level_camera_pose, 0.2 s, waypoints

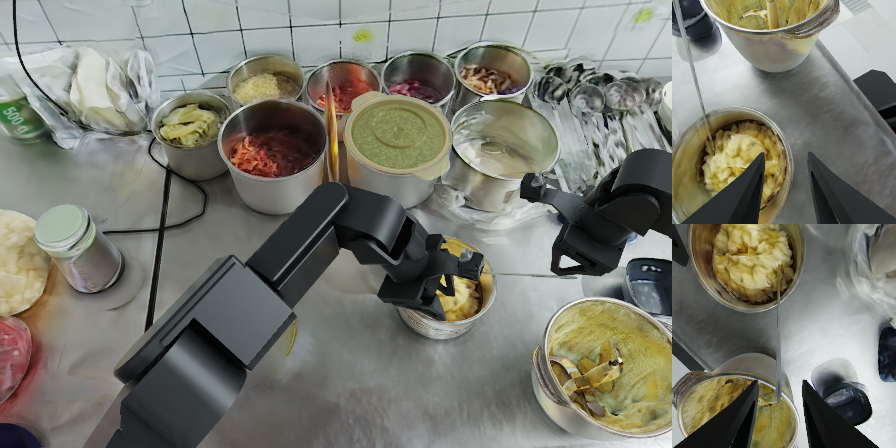R 307 594 344, -12 99 6, 53 2 85, 37. L 149 649 304, 59 77 -24, -42 5 -91, 37. Camera 790, 0 83 56, 100 0 0
R577648336488599506553502585037 L537662326559577476458505409037

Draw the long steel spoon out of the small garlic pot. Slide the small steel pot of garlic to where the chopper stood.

R575647337488599507552500585038 L534665327556579475459500409038
